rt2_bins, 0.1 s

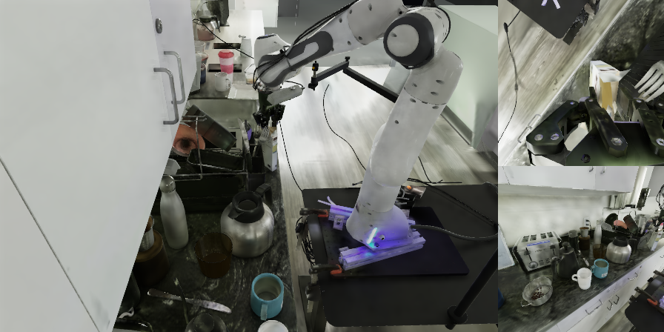R 332 -300 323, -8 9 -99, 81 59 -2, 36. Camera 424 780 993, -1 -79 -62, -100 1 0

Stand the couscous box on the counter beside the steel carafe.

0 128 128 127 128 128 128 151
